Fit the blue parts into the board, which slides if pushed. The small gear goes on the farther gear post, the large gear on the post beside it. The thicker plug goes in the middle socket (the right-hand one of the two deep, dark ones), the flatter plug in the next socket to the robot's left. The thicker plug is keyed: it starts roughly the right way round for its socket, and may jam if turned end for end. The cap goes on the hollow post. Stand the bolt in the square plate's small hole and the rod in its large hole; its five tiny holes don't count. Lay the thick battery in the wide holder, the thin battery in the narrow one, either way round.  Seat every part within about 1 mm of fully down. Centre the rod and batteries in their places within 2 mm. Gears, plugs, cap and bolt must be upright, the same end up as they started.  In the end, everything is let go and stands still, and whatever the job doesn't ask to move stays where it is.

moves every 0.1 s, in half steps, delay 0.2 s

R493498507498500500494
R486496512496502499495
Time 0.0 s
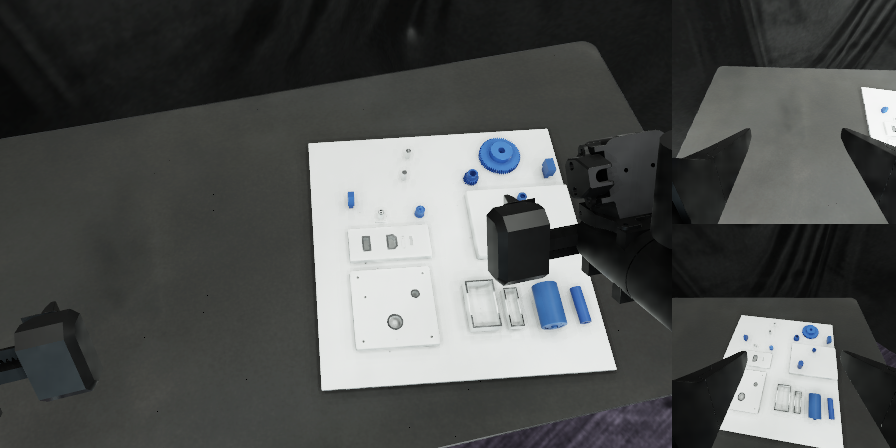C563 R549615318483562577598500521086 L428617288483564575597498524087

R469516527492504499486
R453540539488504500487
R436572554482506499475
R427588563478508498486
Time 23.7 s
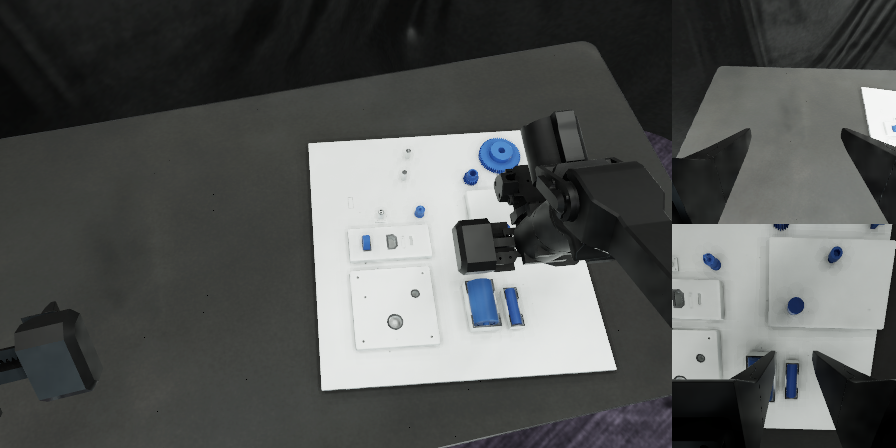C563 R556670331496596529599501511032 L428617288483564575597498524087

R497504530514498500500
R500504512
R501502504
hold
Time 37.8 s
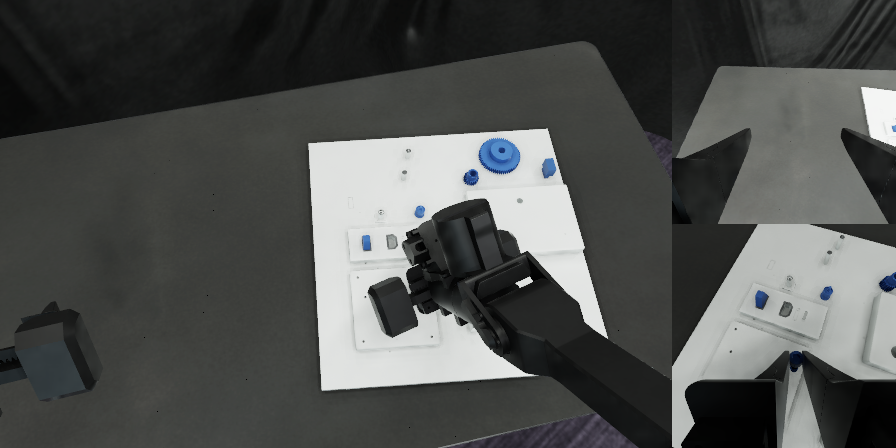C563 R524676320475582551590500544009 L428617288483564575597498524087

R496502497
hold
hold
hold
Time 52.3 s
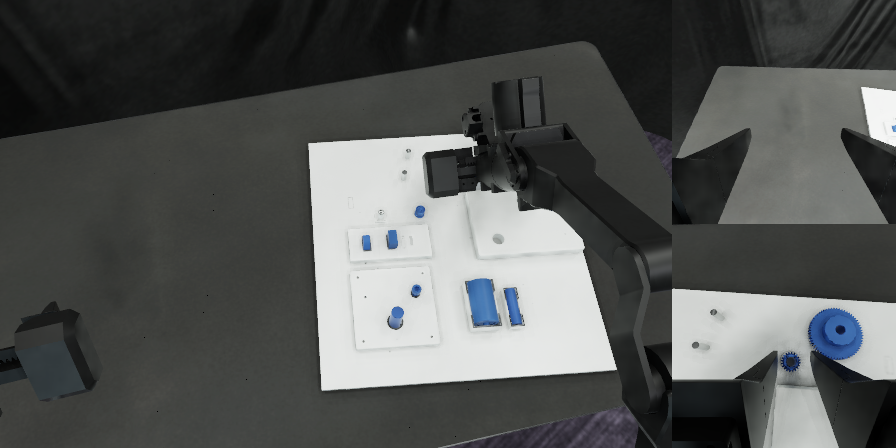C563 R549678366492583556599500515030 L428617288483564575597498524087

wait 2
R498510500
R496518499
R496524499
R500524500
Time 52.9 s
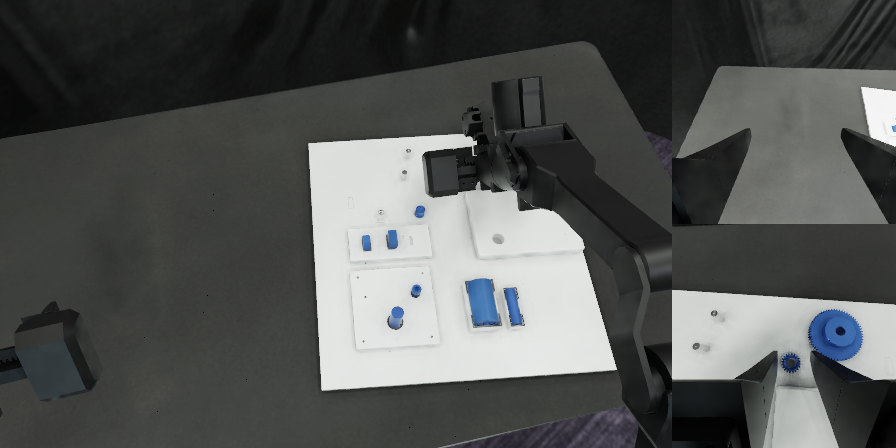C563 R549679366491582556599500515030 L428617288483564575597498524087

R500514500
R500506500
R500504500500500500479
R500502500500500500479
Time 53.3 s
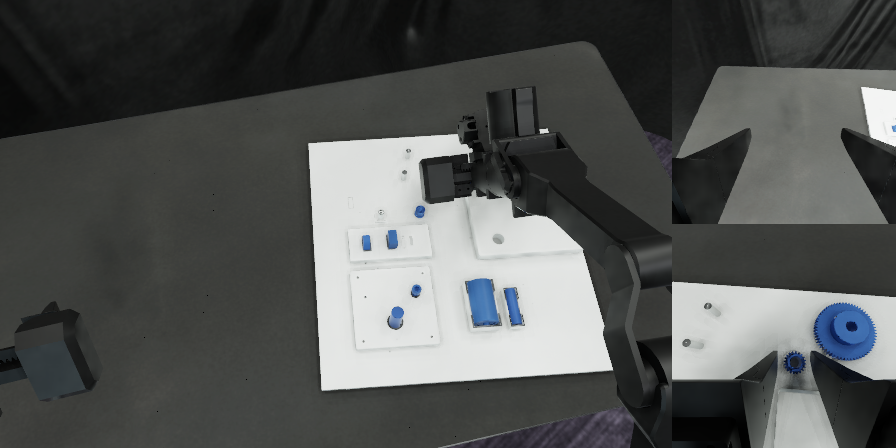C563 R548682366491583556599500515030 L428617288483564575597498524087

R500502500500500500491
hold
hold
hold
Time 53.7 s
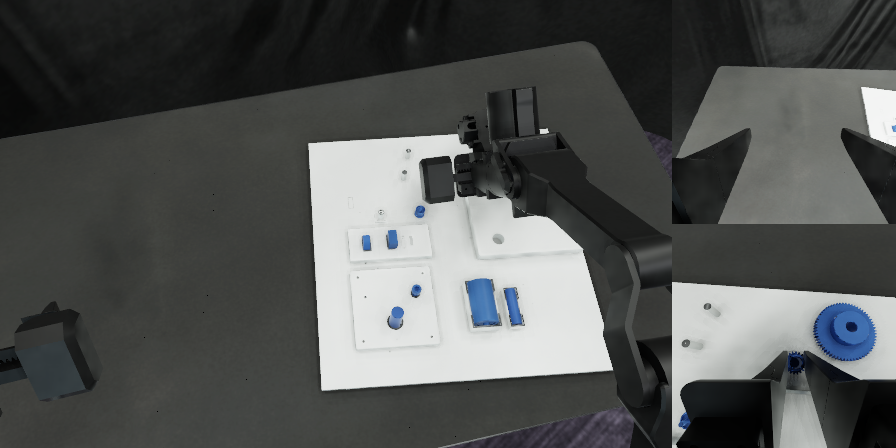C563 R548682366491582556599500515012 L428617288483564575597498524087

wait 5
R500486500
R500474500
R485458506502498500500
R472450512506496503500
R440466522510490504500
R419484533514486502500
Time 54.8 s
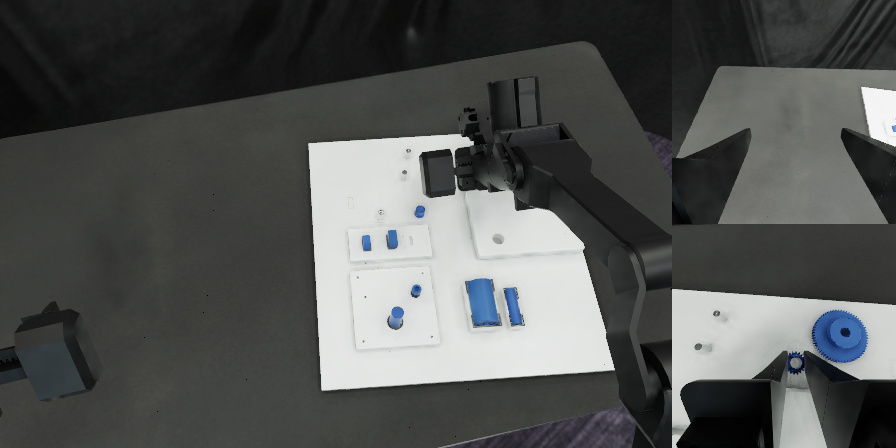C563 R546676367490582556599500516012 L428617288483564575597498524087

R409494534514484502500
R413494534514486502500
R439498526510490502500
R461508516506494501500
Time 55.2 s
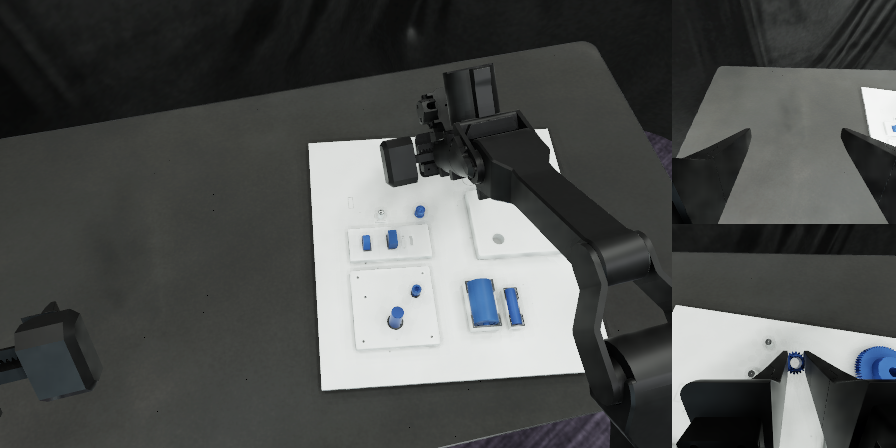C563 R529675373483577562596501526012 L428617288483564575597498524087

R485506508
R493500503
R500494502
hold
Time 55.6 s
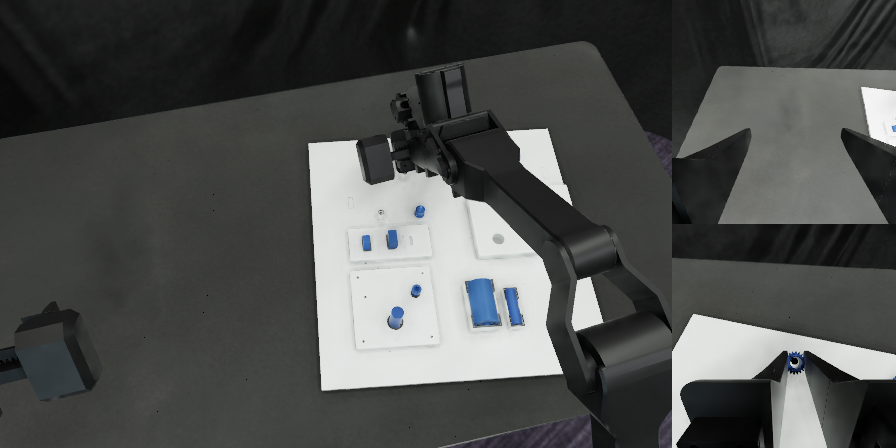C563 R524676375481575563596501529012 L428617288483564575597498524087

R500496502
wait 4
R500502500
R502506500
R502510498
R502510498
R500506500
R500504502
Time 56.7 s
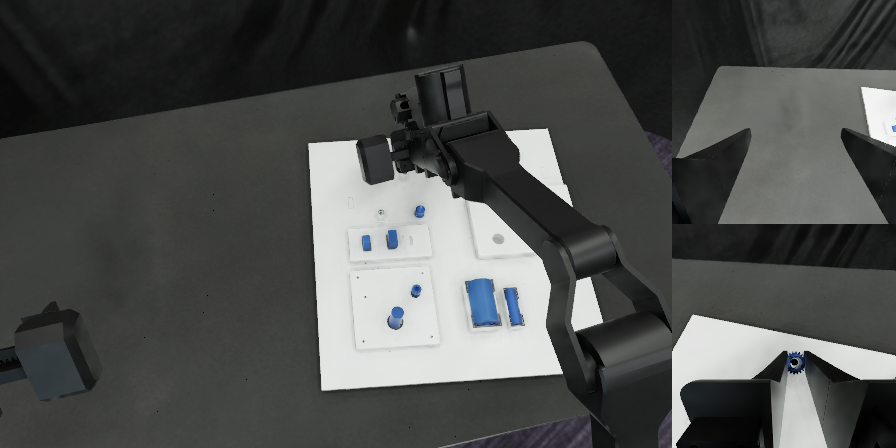C563 R525677375481575563596500529012 L428617288483564575597498524087

R499502504
R497502504
R500504502494500497500
R498506502487500496500
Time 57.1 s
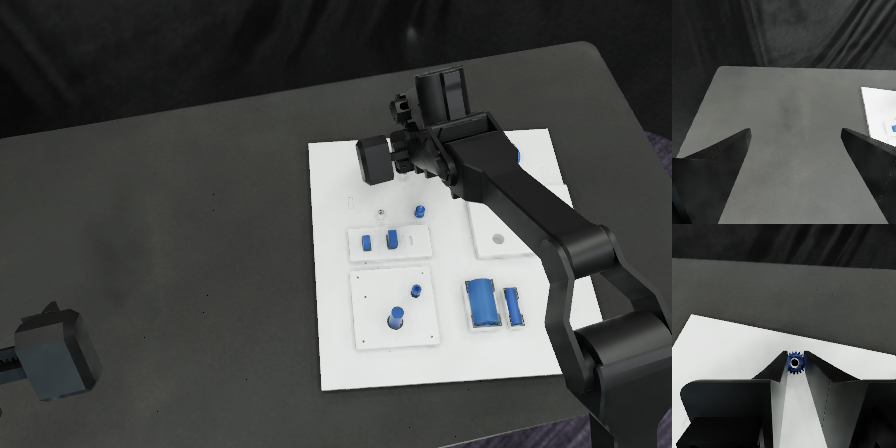C563 R524677375481575563596500529012 L428617288483564575597498524087

R500506502483500495500
R500510502483500495500
R500512500490500496500
R502514500
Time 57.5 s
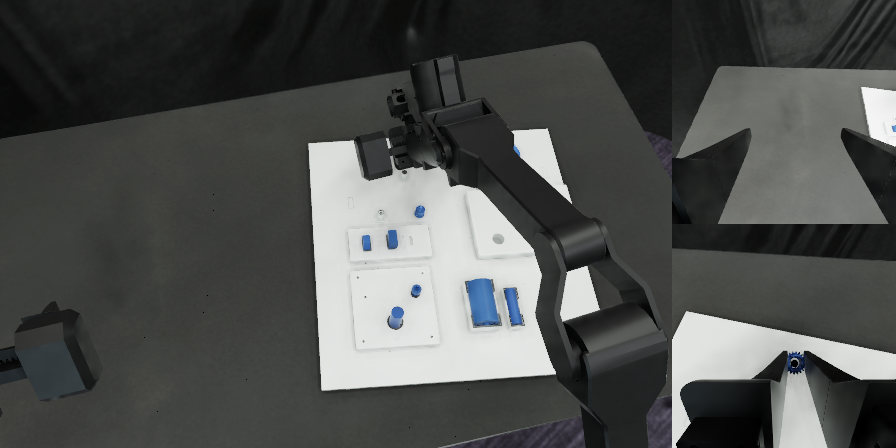C563 R524678376483581556596500529012 L428617288483564575597498524087

R500516500
R500516500
R500514500
R500514498
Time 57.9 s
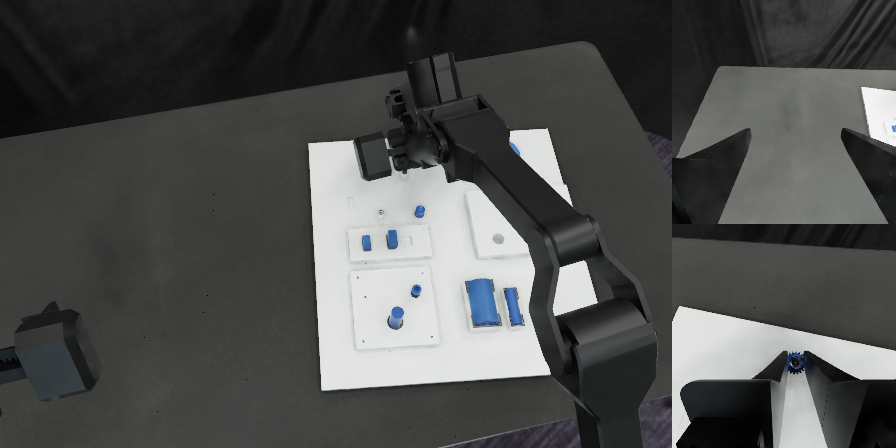C563 R524681376484582554596500529012 L428617288483564575597498524087

R500508498
R500506498
hold
R500504500
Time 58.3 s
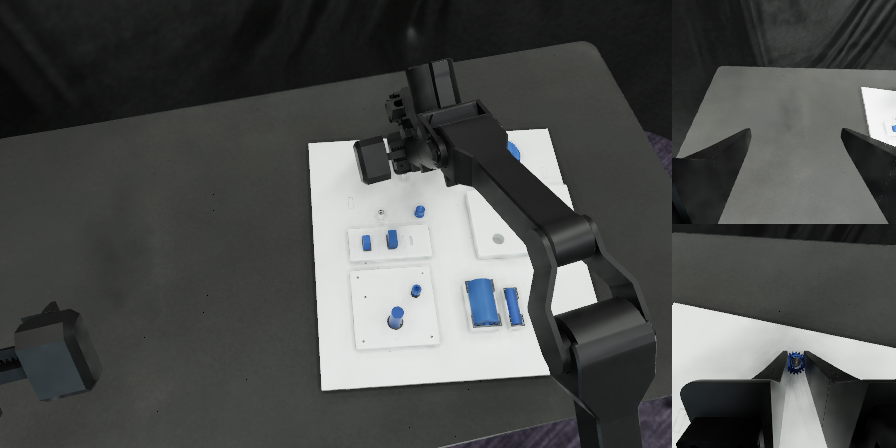C563 R524682376484582555596500529012 L428617288483564575597498524087

hold
hold
R500500500500500500511
R502500500500500500511
R500486498500498500507
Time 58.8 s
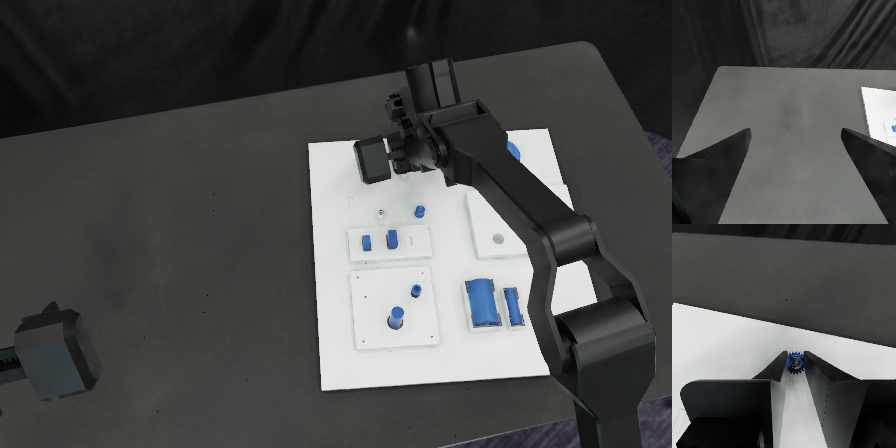C563 R524682376484582555596500528015 L428617288483564575597498524087

R500472500
R510468502500502500505
R518470501500504502505
R551486500496510501515
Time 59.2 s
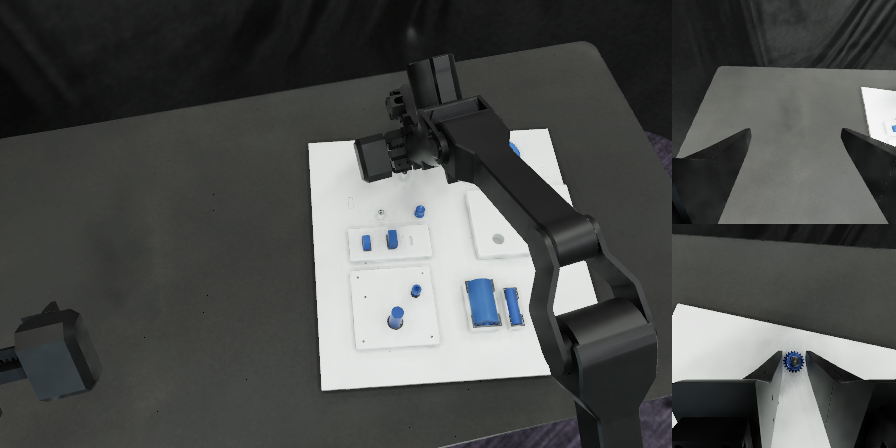C563 R525678376484582554596500529023 L428617288483564575597498524087

R577494503496514499513
R603500501494520499515
R615500501494522499508
R613498501494520499505
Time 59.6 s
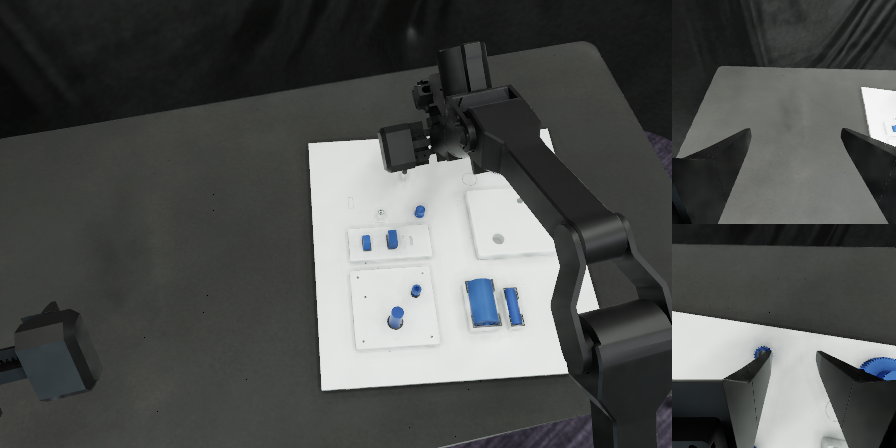C563 R538677376489584553598501520043 L428617288483564575597498524087

R605500501494518499500
R571502502496512499500
R544506501498508500500
R516504501
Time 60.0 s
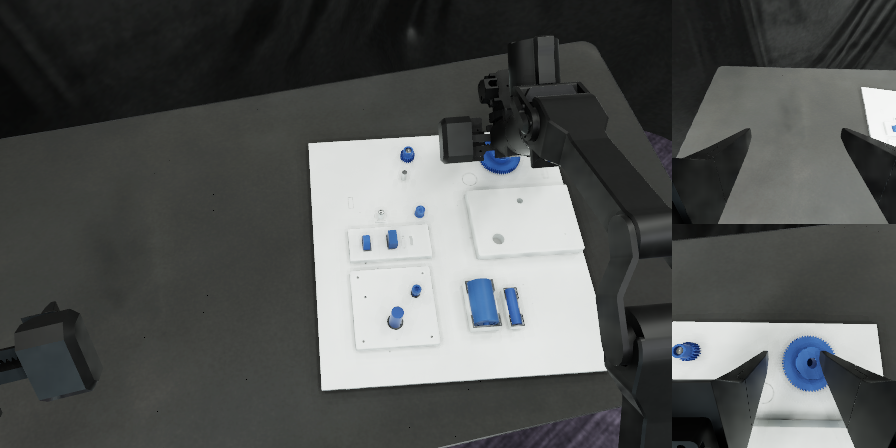C563 R559677376496586551600500507048 L428617288483564575597498524087

R504502499
hold
hold
hold
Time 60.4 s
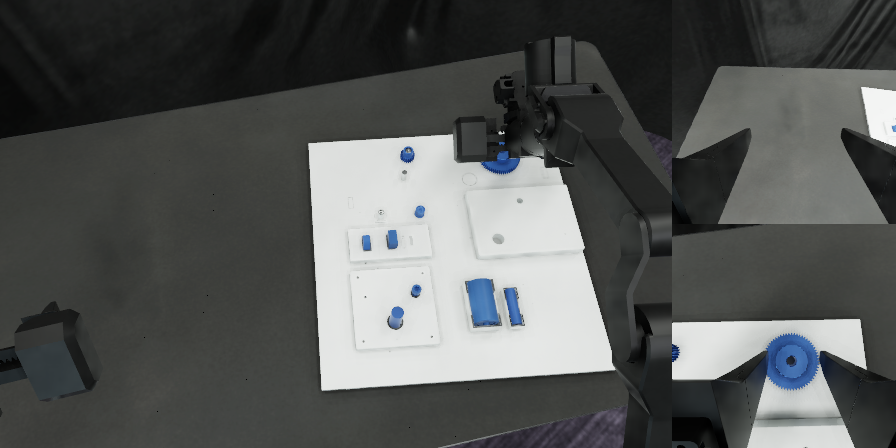C563 R561678376497587550600500506048 L428617288483564575597498524087

R498508502
R498518502
R498522502
R498522502
R500514500
R500506500
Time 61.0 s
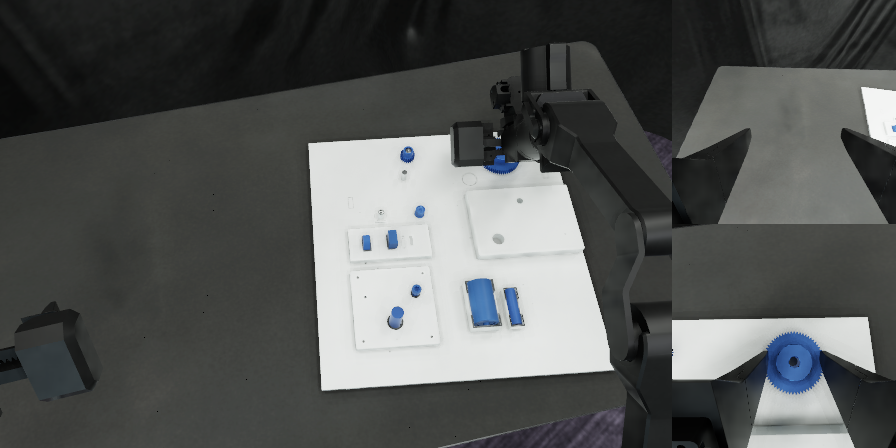C563 R560682376497586550600500506048 L428617288483564575597498524087

R500502500500500500477
R500504500500500500477
R500502500500500500489
hold
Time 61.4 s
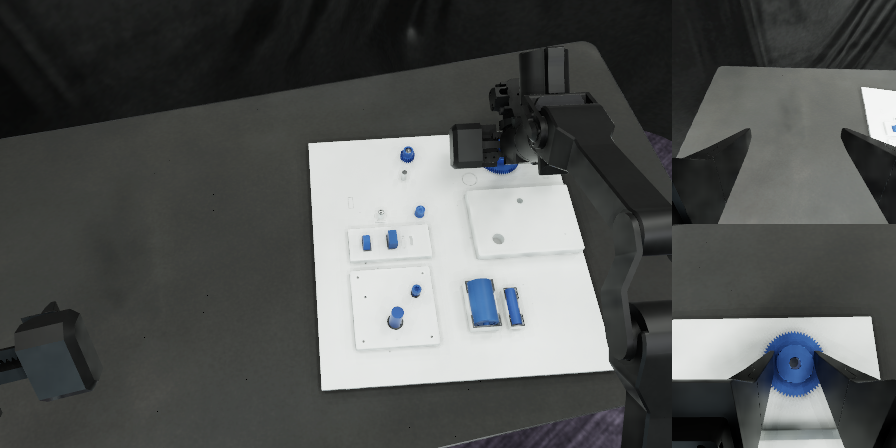C563 R560682376497586551600500506030 L428617288483564575597498524087

R500502500500500500495
R500502500500500500495
R500502498500500500505
hold
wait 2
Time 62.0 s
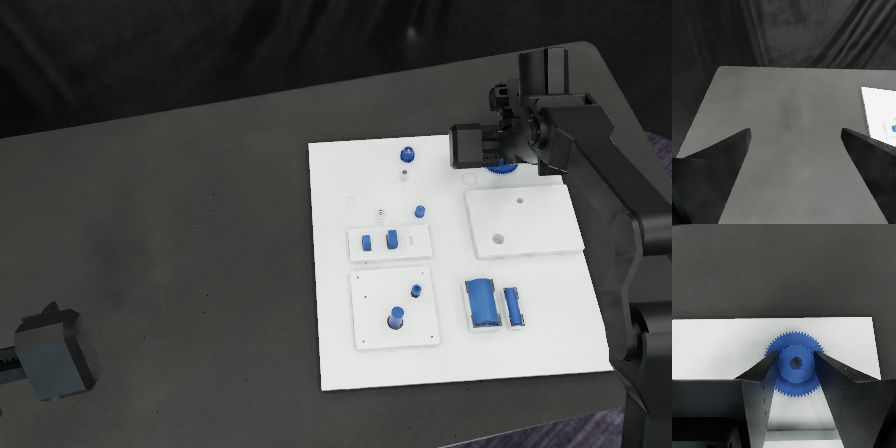C563 R560682376497586551600500506030 L428617288483564575597498524087

hold
R500488500
R500472500
R484458497502498500500
R466448494504494501500
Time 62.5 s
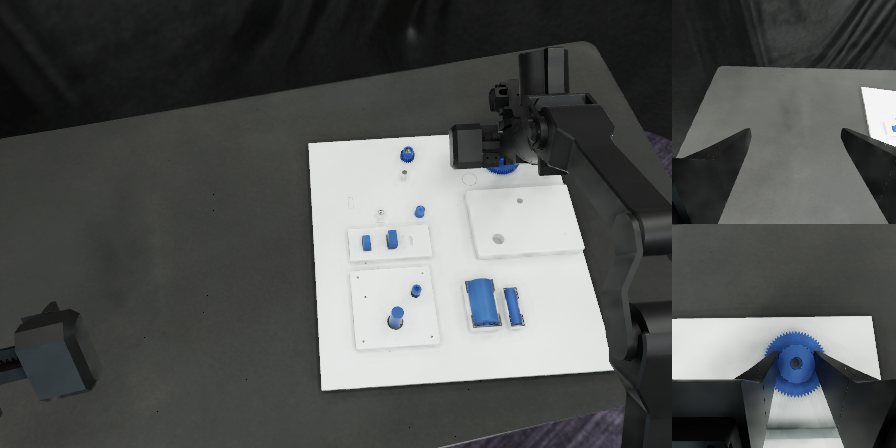C563 R560681376497587550600500506030 L428617288483564575597498524087

R434462485508486501500
R411482475510482502500
R391496470512478502500
R386496469512476502500
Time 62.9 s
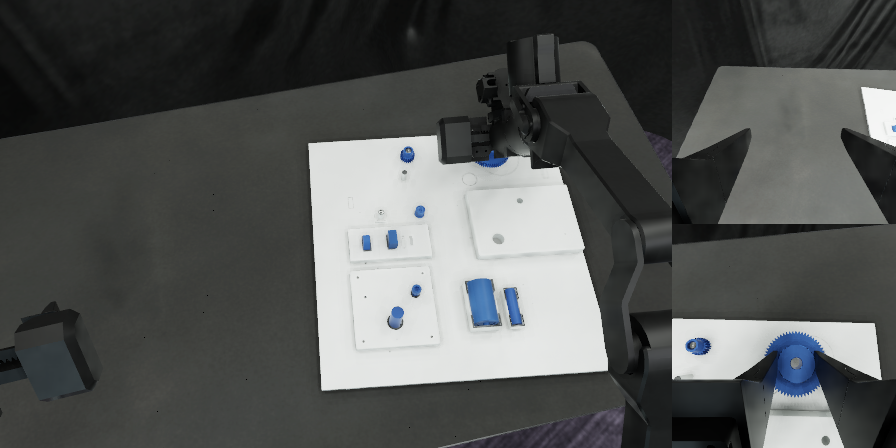C563 R549675373492585553599501514030 L428617288483564575597498524087

R393494470512478502500
R403494472512480504500
R434502483508488503500
R457508489506492501500
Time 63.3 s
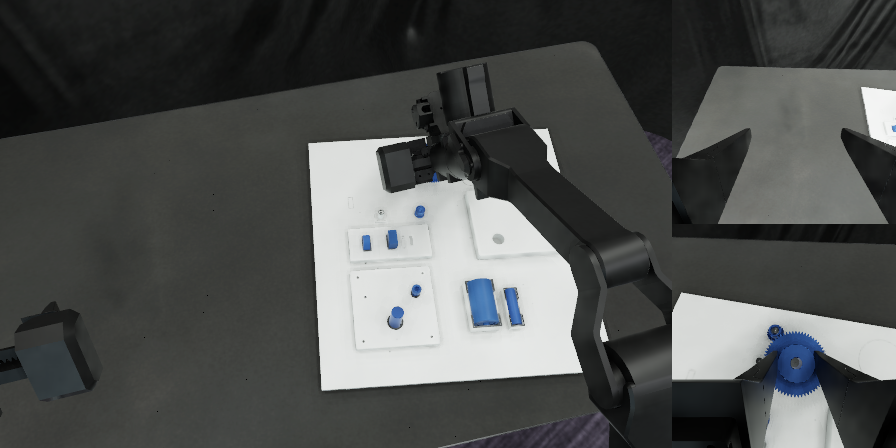C563 R528675367483581557596501529030 L428617288483564575597498524087

R482504497
R494500499
R500494502
R500494502
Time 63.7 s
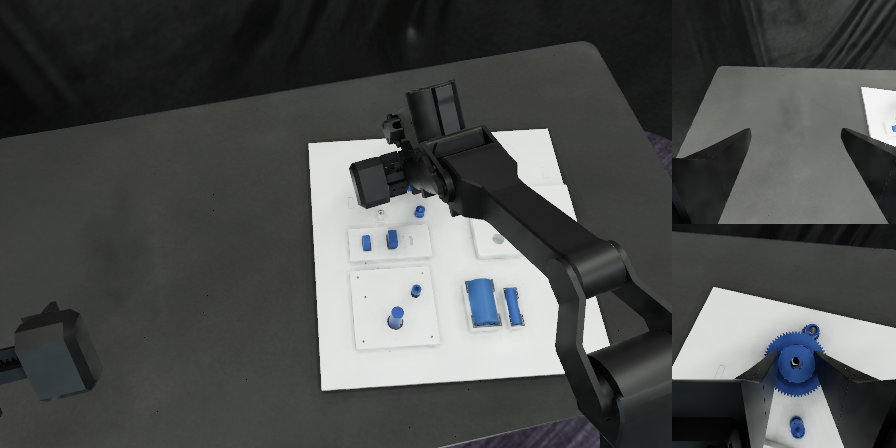C563 R522677365480579557595501532030 L428617288483564575597498524087

R500492502
R500494502
R500496502
hold
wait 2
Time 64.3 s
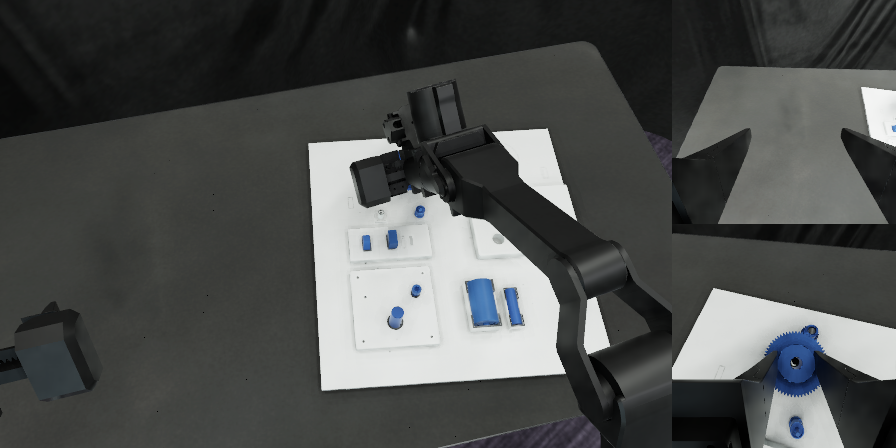C563 R522676365480579558595500532030 L427617288483564575597498524087

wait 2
R502504500
R504504503
R502508502
R500510500
R498508500
R500504502
hold
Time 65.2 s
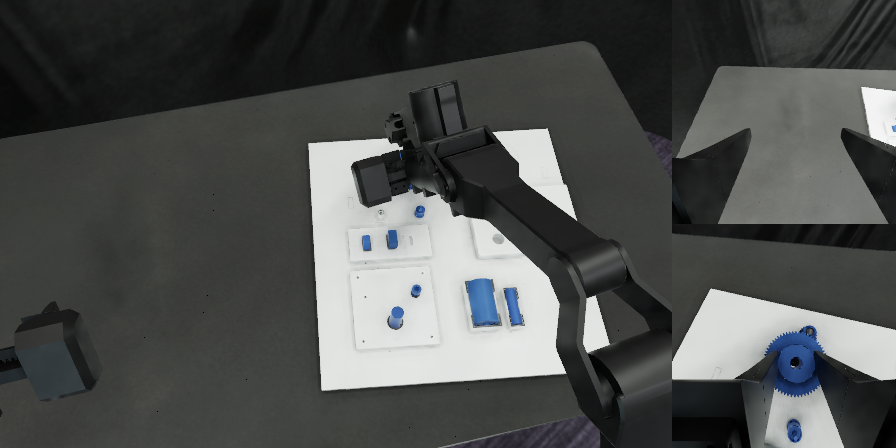C563 R523677366480579558595500532030 L427617288483564575597498524087

R500502502
R500504502492500497500
R500506502487500496500
R500508500483500495500
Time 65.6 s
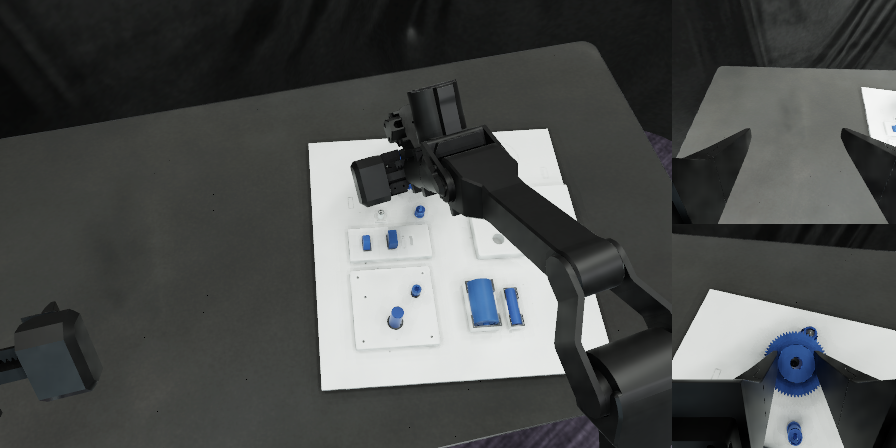C563 R522677366480580557595500532030 L427617288483564575597498524087

R500510500483500495500
R500514500488500496500
R500516500
R500518500
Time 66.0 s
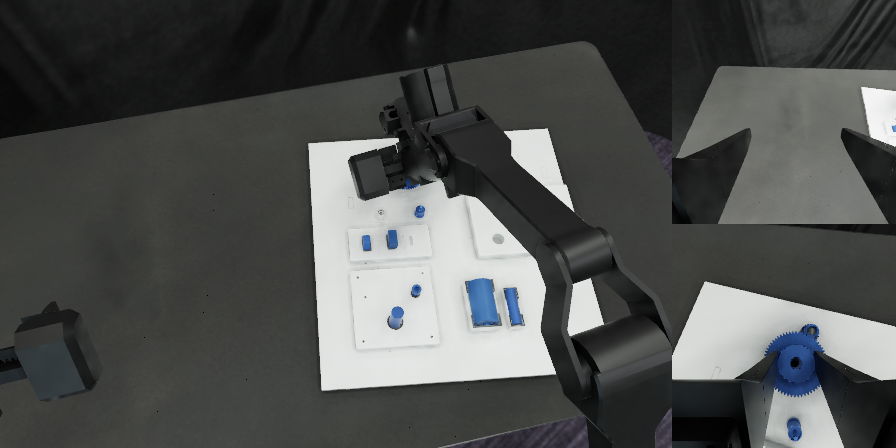C563 R522678366483586549595500532030 L427617288483564575597498524087

R498522498
R498516498
R500514498
R500510498
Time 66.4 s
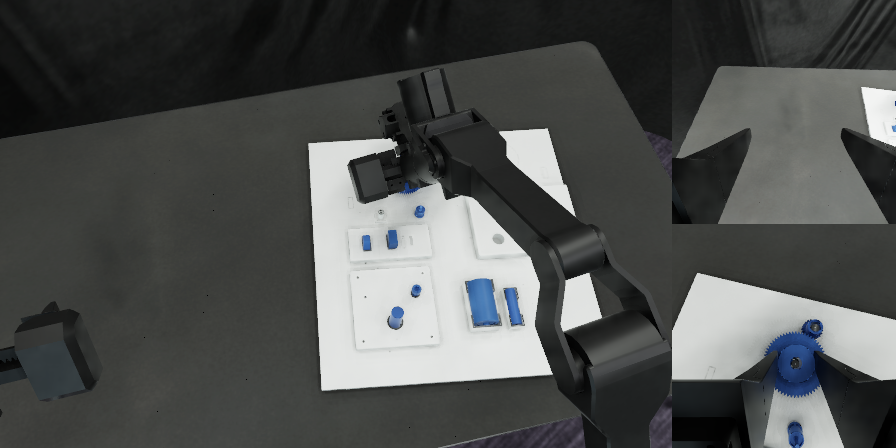C563 R522681366483586548595500532030 L427617288483564575597498524087

R500506498
R500504498
hold
R500504498
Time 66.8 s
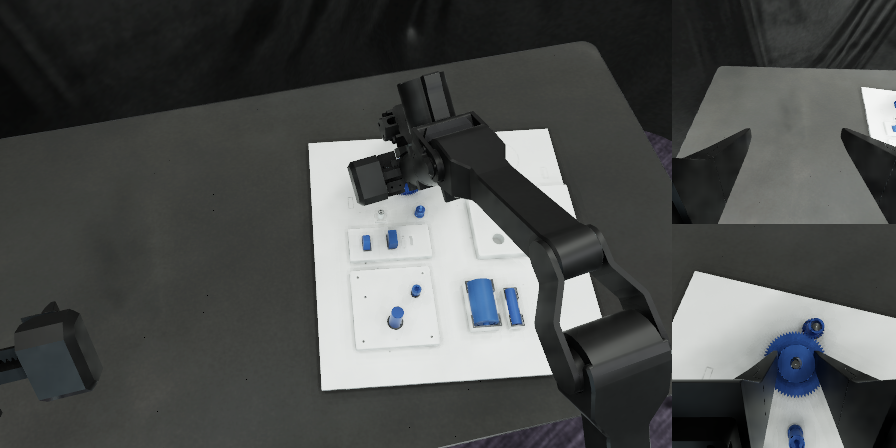C563 R522682366483586549595500532030 L427617288483564575597498524087

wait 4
R500498500500500500514
R500498500500500500510
R500482500500500500505
R500466500
R504466488
R508470479498500500495
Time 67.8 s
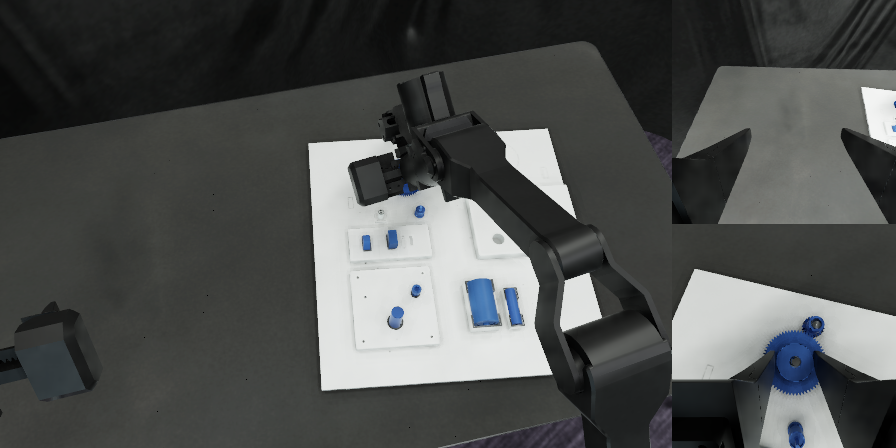C563 R523680366484587547595500532040 L427617288483564575597498524087

R519490448492500497490
R528498428488500496495
R525502437490500496500
R515502458492500499500
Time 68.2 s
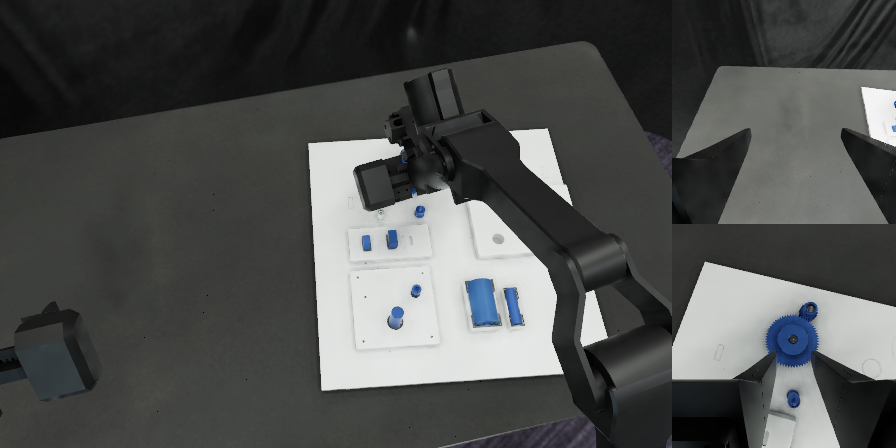C563 R526677356485589543595500532028 L427617288483564575597498524087

R507500483
R503498494
R502494502
R499494504
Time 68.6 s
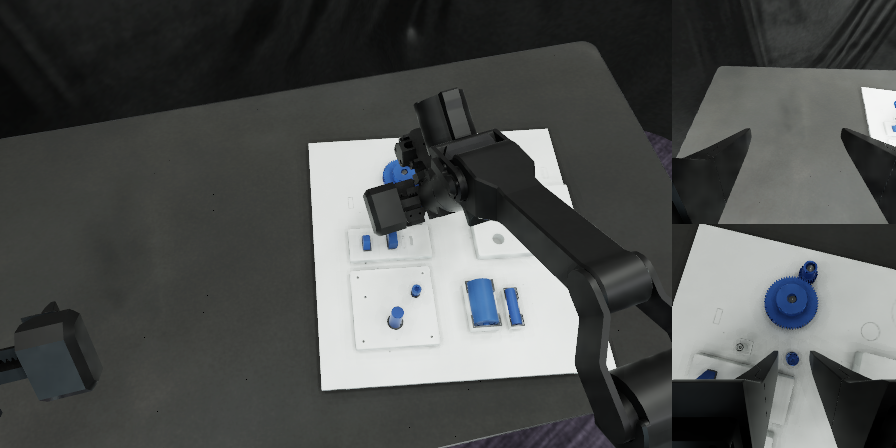C563 R528678351486591540595501532029 L427617288483564575597498524087

R499494504
R498496502
R500496502
hold
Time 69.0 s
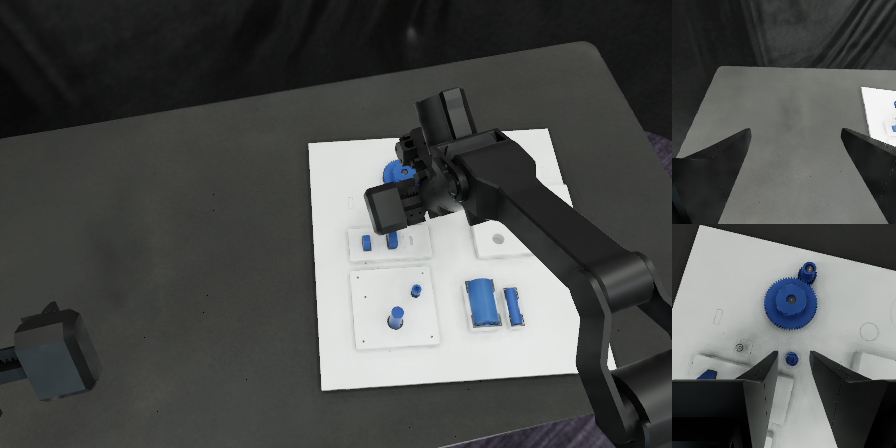C563 R528677351486591540595501532029 L427617288483564575597498524087

R500512502
R496526499
R500532500
R500530500
R500518502
R500512502
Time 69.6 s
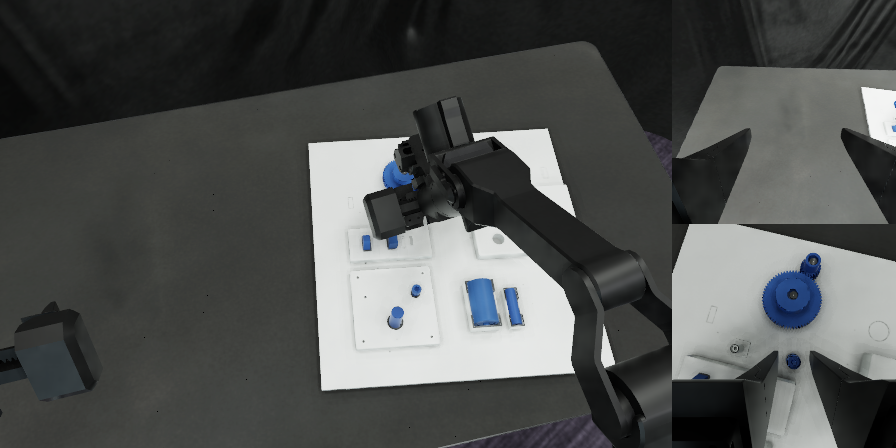C563 R528682351486590540595501532029 L427617288483564575597498524087

R500504500500500500484
R500502500500500500484
R500500500500500500494
hold
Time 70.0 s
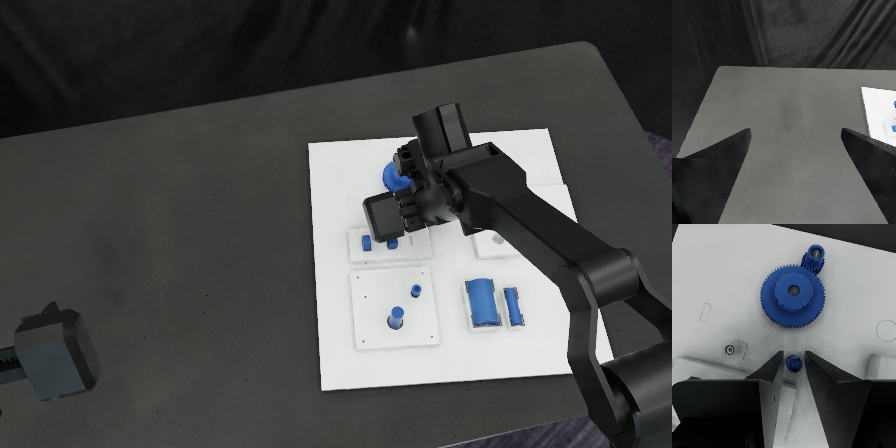C563 R528684351486590540595501532012 L427617288483564575597498524087

hold
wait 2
R500500500500500500495
R500500500500500500495
hold
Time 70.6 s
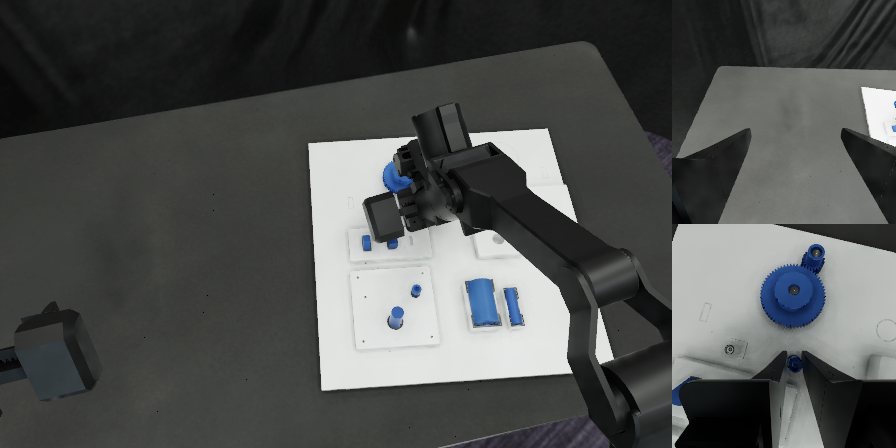C563 R528684351486590540595501532012 L427617288483564575597498524087

hold
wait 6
R498488500
R498478500
R480464499506496503500
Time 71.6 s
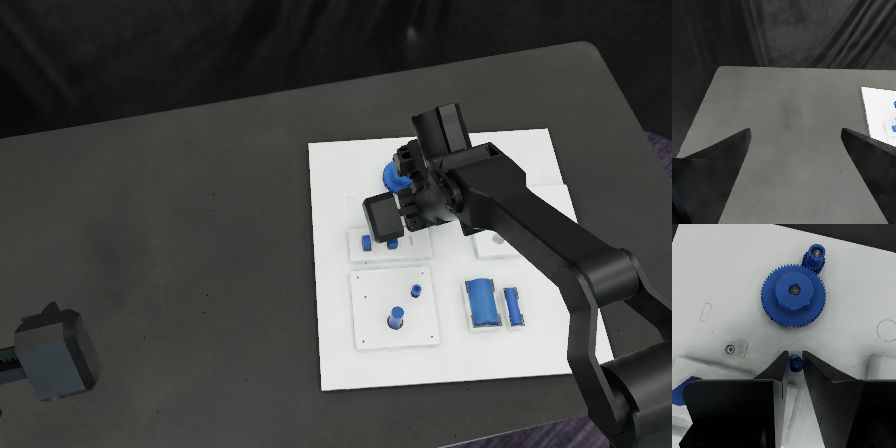C563 R528684351486591540595501532010 L427617288483564575597498524087

R463458494512492504500
R443472491515488507500
R433490489517486507500
R447506491513488504500
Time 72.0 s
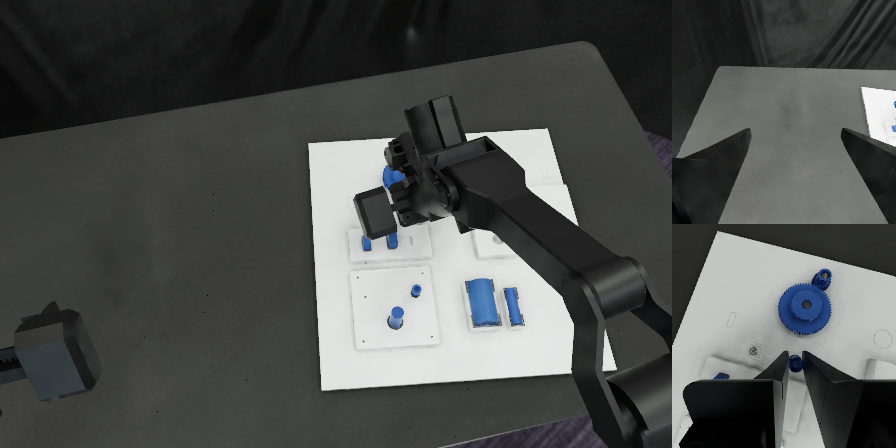C563 R521676350482587545593501537010 L427617288483564575597498524087

R465510492508492503500
R486506498
R496502497
hold
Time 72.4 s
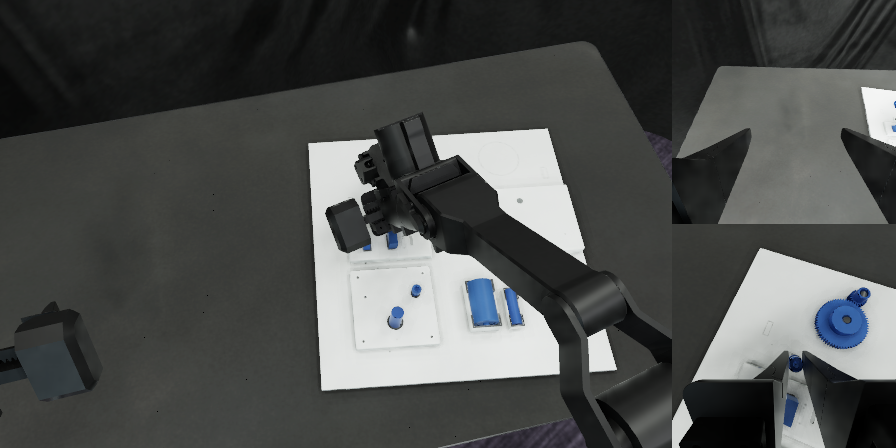C563 R513678349476584549591501542010 L427617288483564575597498524087

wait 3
R500504500
R502508500
R500510500
R502508500
R498504500
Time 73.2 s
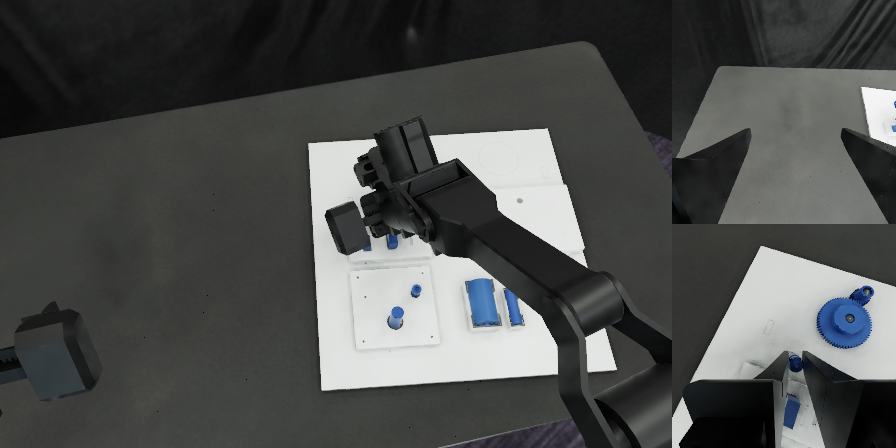C563 R513679349476584549591501542010 L427617288483564575597498524087

R498504502
R497504504
R499502504
R499502504494500497500
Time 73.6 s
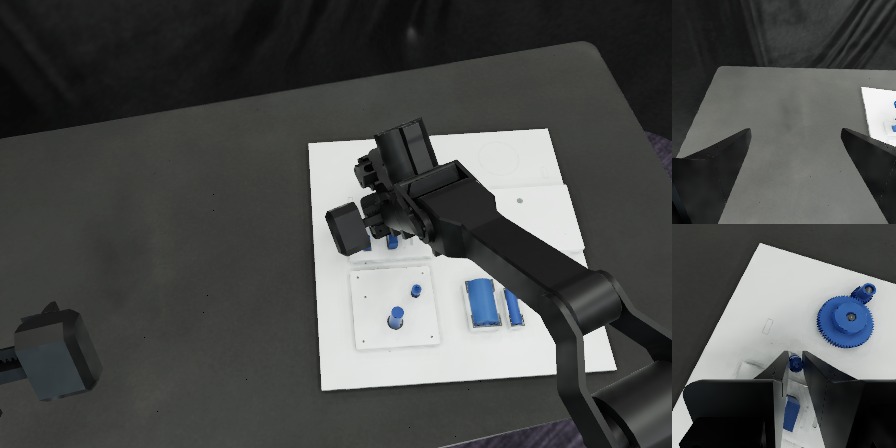C563 R513680349476584549591501542010 L427617288483564575597498524087

R498504502487500494500
R498504502481500491500
R500508500481500491500
R500508500488500496500
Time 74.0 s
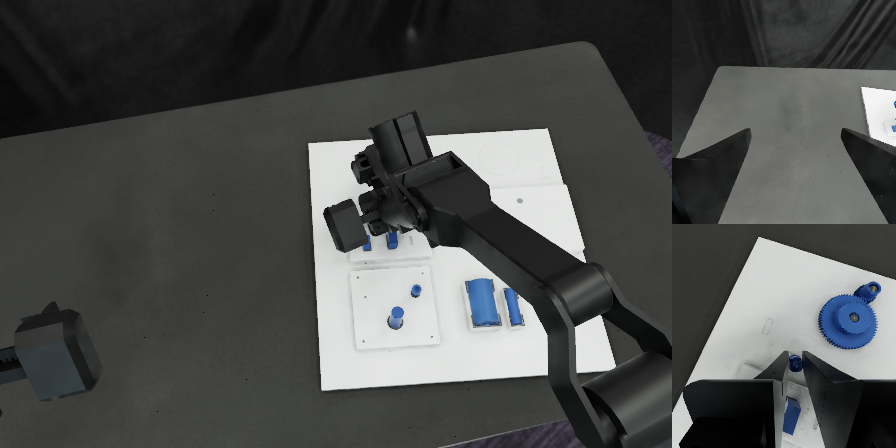C563 R513680349479588543591501542010 L427617288483564575597498524087

R500506498
R500504498
hold
hold
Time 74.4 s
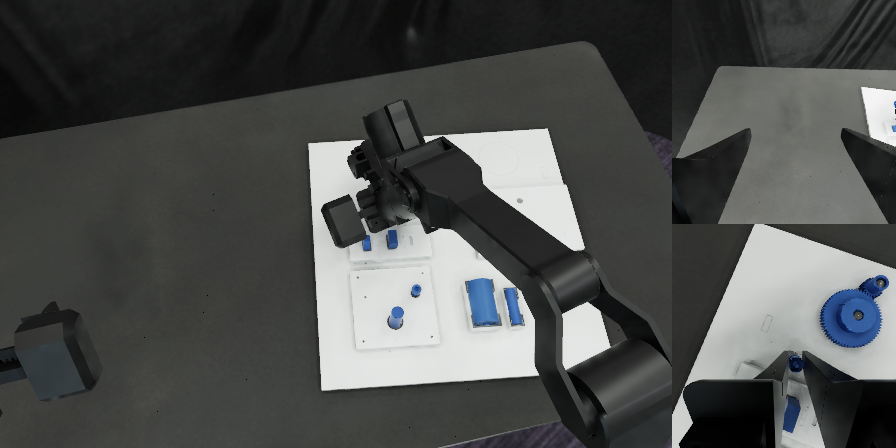C563 R513681349481590539591501542010 L427617288483564575597498524087

hold
R500500500500500498511
R500498500500500498511
R502484500500500500507
R500468500
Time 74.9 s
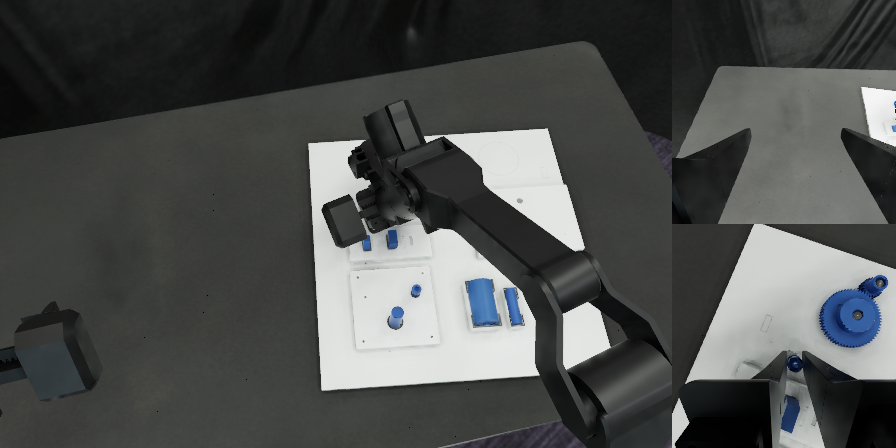C563 R513681349482591538591501542023 L427617288483564575597498524087

R500436498
R503416492
R523406471504504501512
R540406452506508501512
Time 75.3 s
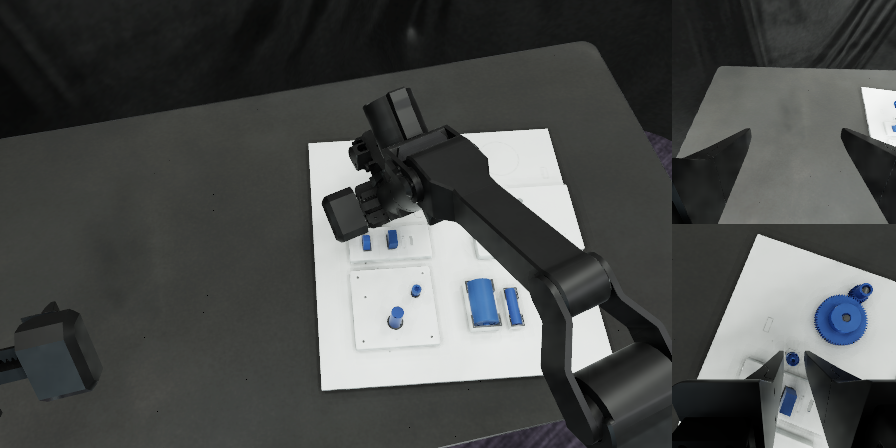C563 R514671349482591538591501542019 L427617288483564575597498524087

R559428427508510503519
R571444412508512503513
R578474406508512501521
R578490408510514502512
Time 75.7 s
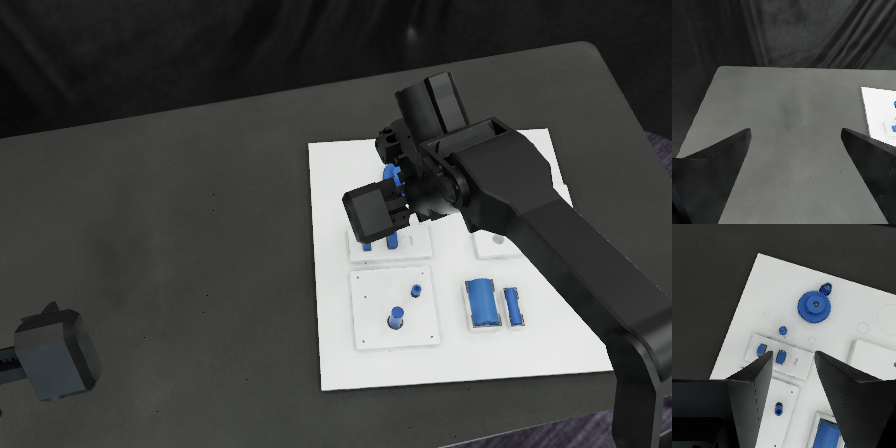C563 R524656336482589543593501537048 L427617288483564575597498524087

R578502406510514504507
R579500404510512504500
R578500406510512502500
R576504405508512503500
